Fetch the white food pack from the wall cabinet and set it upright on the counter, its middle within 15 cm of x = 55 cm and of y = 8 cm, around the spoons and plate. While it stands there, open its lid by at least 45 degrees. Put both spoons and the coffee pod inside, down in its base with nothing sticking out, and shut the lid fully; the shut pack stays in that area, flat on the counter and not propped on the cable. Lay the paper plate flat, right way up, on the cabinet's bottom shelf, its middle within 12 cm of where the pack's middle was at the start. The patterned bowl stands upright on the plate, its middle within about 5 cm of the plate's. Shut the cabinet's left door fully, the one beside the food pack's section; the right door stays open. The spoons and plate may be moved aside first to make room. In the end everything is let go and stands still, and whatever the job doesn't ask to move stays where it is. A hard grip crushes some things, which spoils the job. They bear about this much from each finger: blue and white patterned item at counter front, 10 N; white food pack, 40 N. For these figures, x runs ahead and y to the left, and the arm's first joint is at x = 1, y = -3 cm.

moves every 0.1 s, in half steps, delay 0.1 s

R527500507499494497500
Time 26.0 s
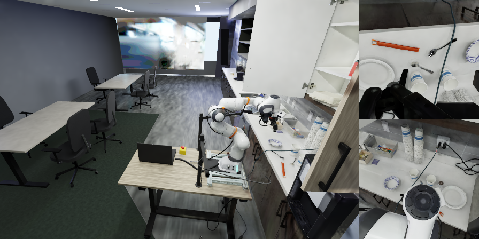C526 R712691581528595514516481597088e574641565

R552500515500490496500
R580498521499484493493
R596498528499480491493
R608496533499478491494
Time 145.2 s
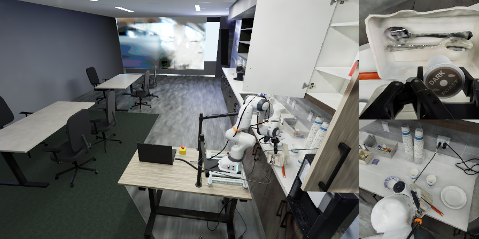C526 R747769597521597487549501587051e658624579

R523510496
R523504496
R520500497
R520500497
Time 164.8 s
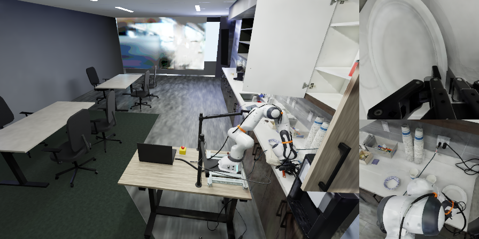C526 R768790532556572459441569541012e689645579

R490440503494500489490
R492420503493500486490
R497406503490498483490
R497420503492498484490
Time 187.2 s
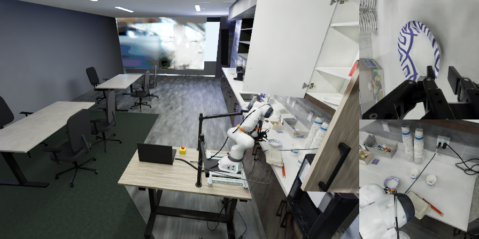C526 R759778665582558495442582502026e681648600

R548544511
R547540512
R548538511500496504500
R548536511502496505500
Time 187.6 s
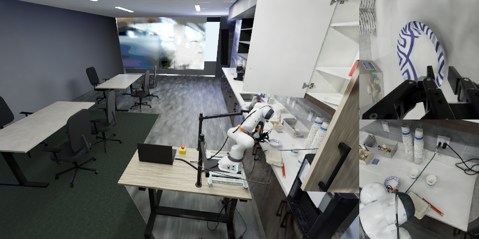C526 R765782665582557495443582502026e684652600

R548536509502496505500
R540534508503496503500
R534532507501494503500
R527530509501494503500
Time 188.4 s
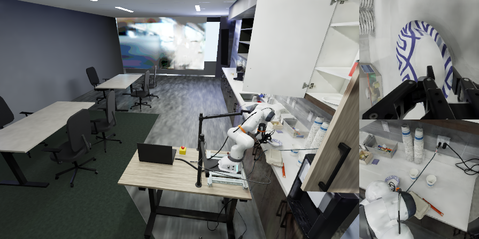C526 R773785665582557494443582502026e688657601

R515522506502496505500
R511520504502494505500
R509518506501496503500
R507518505501496503489
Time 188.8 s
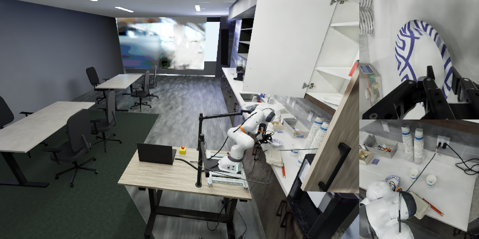C526 R774786665581558495442581502026e688658601

R507518505501496503489
R505516504501496503490
R504512501
R501506503
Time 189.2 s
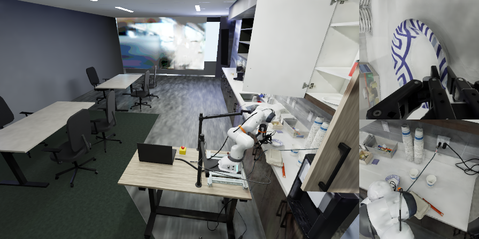C526 R775787665581558496442581502014e689659601

R499500504
R496498505
R497498503
hold
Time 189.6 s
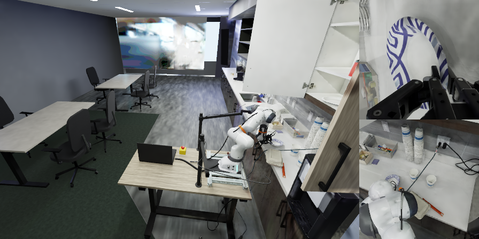C526 R775788666581559497441581502014e690659600

hold
R503490497499500493500
R506484496499500487500
R509476495499500480500
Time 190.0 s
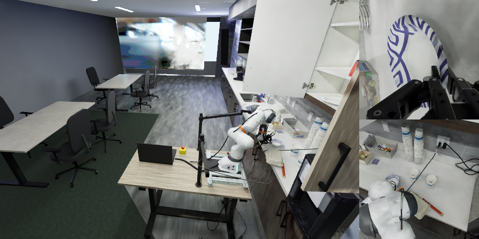C526 R775788666581558497442581501014e690659600

R509470495501502477500
R500454496501504481500
R493440497503504488500
R487422495502504494500
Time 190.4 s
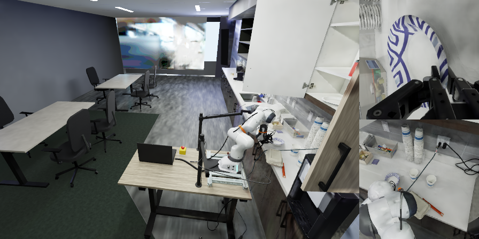C526 R777784667585552497448585499014e689658601

R487406490
R483422484
R480446481
R479472478
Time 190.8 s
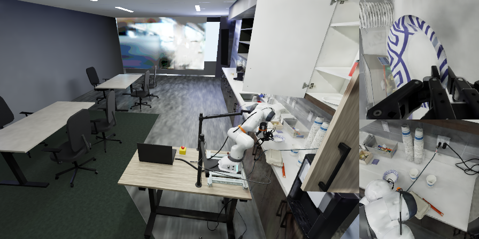C526 R778775669586550498450586501014e687655600

R479488477499504504500
R483492482
R492492488
R498492495
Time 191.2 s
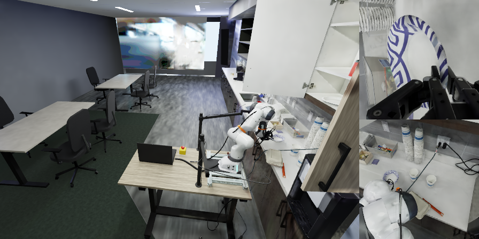C526 R776773666586551497449586501014e685652599

R503496499
R504500501
R504502501
R503504503
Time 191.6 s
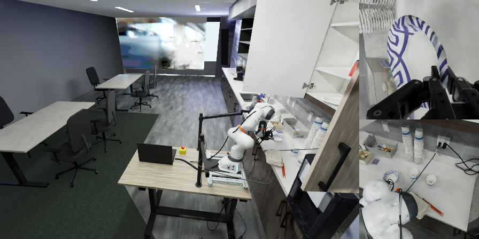C526 R775772665586551496449586501014e684650598

R503502503
R502502505
R502502505
R502502505
R502502505
R502502505
R503502503
R503502503
R503502503
R503502503
R504502501
R502504501
R502504501
R500504500
hold
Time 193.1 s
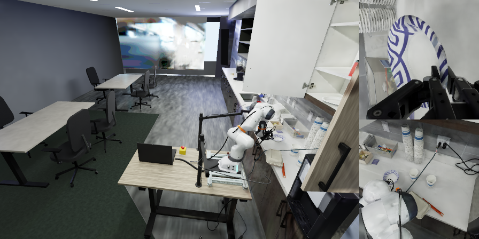C526 R776772666586551496449586501014e684651598

hold
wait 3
R504484480
R506468457500498500500
R510440422500496500500
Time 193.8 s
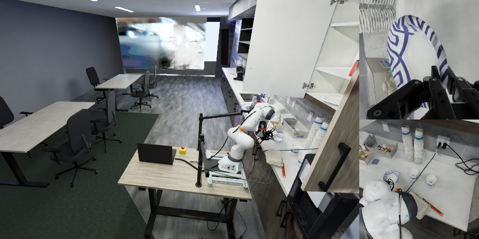C526 R776772665586551496449586502014e684649597

R512414390500492500500
R508396367500490500500
R503386354500490500500
R489412388500492500500
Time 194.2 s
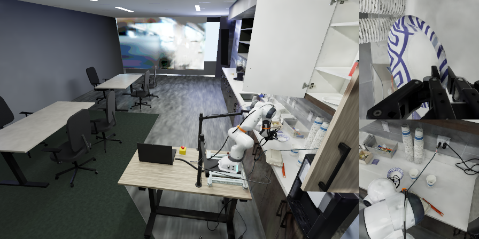C526 R782762651585552498448585500014e681642590

R482414394500494500500
R479414397501494498500
R478402394501494498500
R479388386
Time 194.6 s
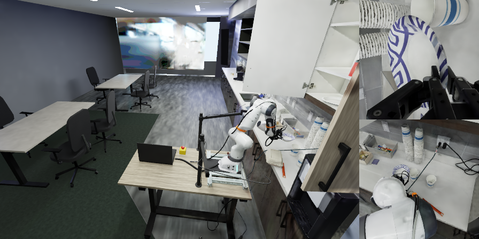C526 R783751637585553500447585499014e673633581

R474376393501502498500
R466368402500504496500
R457362420497508497500
R449362430497512497500
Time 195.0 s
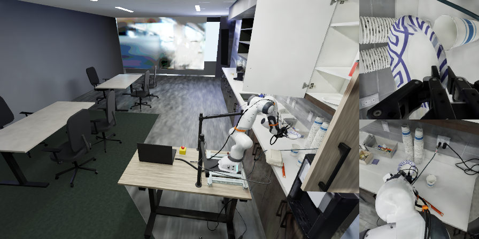C526 R784733625586552500448586501014e661625574

R441356442496516499500
R438354449494518498500
R434352454494520498500
R433352458495522496500
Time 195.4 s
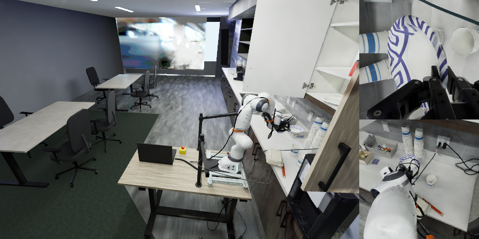C526 R780711620585551492449586506014e645620569

R432354460493524495500
R430356459493524497500
R430360459493524497500
R432362460493526497500
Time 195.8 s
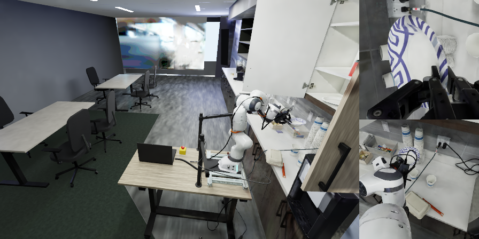C526 R774687618585550483451587512014e630618564

R436362461493526497500
R441360465492526499500
R446358468492526499500
R452358470492526499500
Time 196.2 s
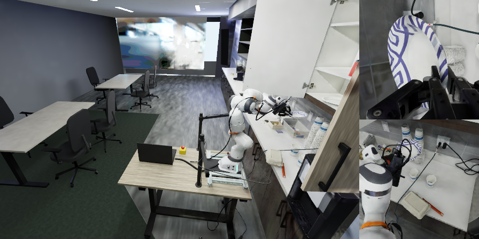C526 R766665614583549472455587517014e619618560

R457360472494524500500
R461362474494524500500e478504511
R474366472496522500500e493502519
R485370472495520502500
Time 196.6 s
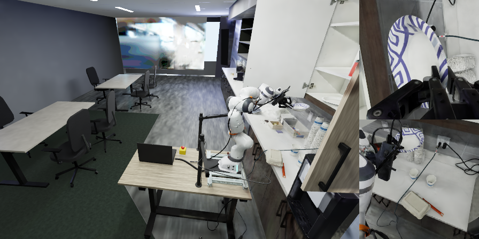C526 R760643611580547464458588521014e615619559

R509378467497516503500
R525384465496512505500
R549396464497508507500
R568404465498504510500
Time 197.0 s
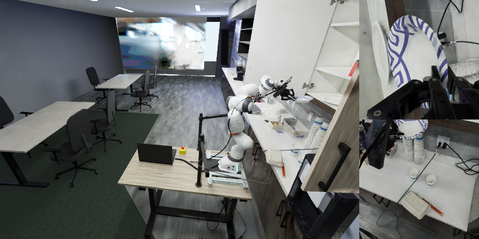C526 R761624607579547460459588523014e617619561

R588414462501498513500
R604418460501496513500
R606432463501494513500
R604442466502492512500
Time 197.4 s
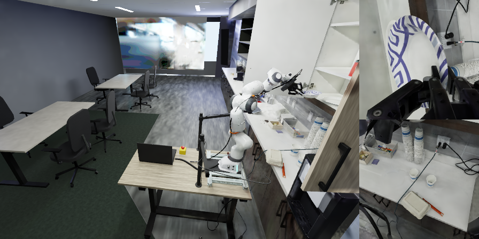C526 R773611601577552463454586523014e626618564

R589458478500492511500
R591466478501492509500
R594472480501490509500
R578480482501492507500
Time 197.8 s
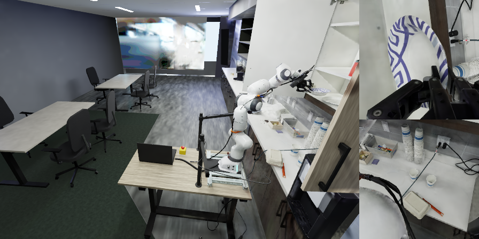C526 R784605598576556467449583522014e637618566

R586492479502492505500
R591500478502492505500
R574504482500494504500
R579516480500492504500
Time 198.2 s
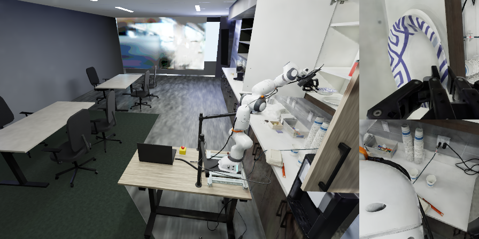C526 R795605595576558471446581520014e647620568

R584526480500492504500
R568524482500494504500
R574530478500494504500
R578534478500492504500
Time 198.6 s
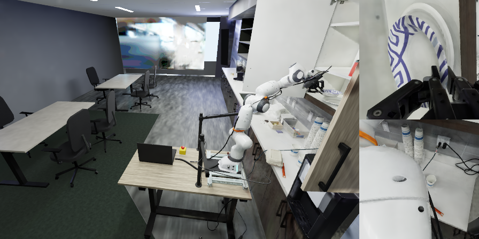C526 R805609593576560474443580519014e654622569

R566528481501492503500
R574534478499492502500
R578538478501492503500
R566532481501494503500
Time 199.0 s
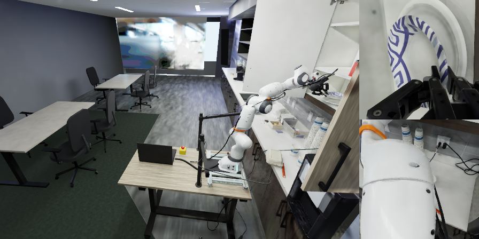C526 R814613591576561478441579517014e661624569

R550528483
R533524487
R521522491
R516522492
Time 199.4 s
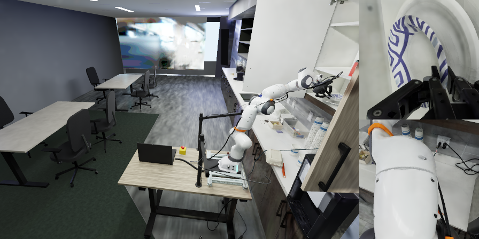C526 R820617590576561479441579516014e665626570

R515526491
R513530488
R509526489
R505522487
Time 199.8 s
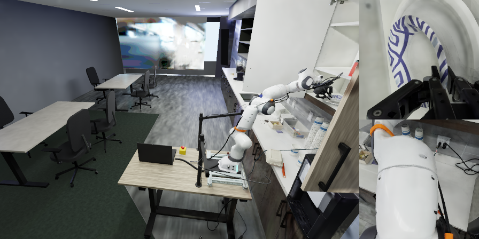C526 R822619590576561480441579516014e666626570

R503518488
R500516489
R500516489499500502512
R497514490499500502512
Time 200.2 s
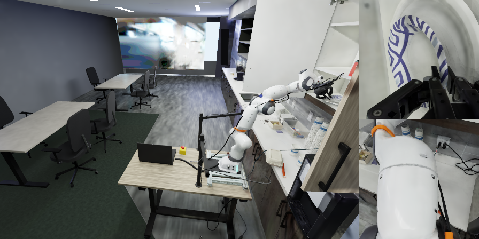C526 R822620589576561479441579516016e666626570

R497510492499500502510
R494504498
R493502501
R493500501
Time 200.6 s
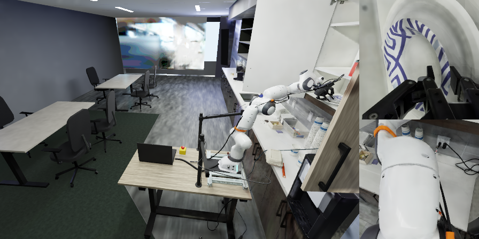C526 R823622588576562479440579516026e666626569

R493500501
R496500500
hold
hold
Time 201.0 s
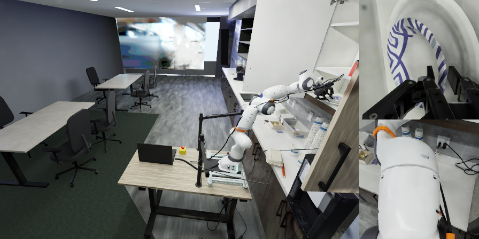C526 R822622589576562479440579515026e666626569

R488490502
R476480506
R464472509
R455466510
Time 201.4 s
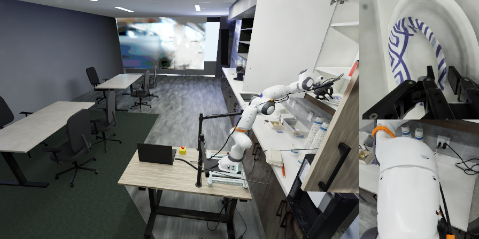C526 R820620589576561480441579515026e664625569

R444466510
R437466511
R425470515
R415472518
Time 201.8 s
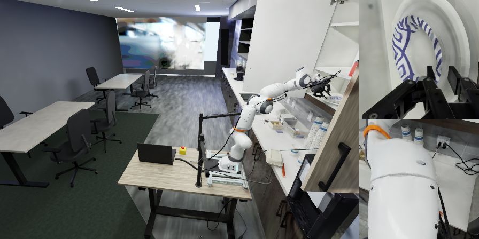C526 R814615591577561481441579515026e660623569

R413476517
R433486512
R441490507500506500500
R451494504500508500500
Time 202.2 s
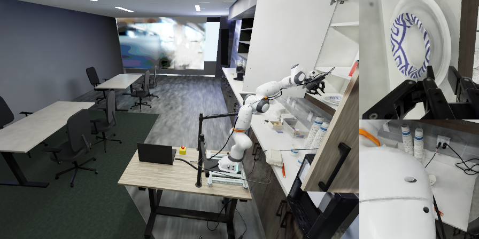C526 R802610595576562481440579513026e650620568

R456494502502508501500
R461492501501508498500
R468490500501508498500
R473492498501508498500
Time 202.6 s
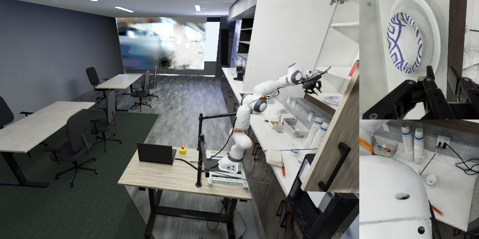C526 R796609596576562482439578513026e646619567

R477492497501508498500
R480492496501508498500
R480490496501508498500
R482490497501508498500
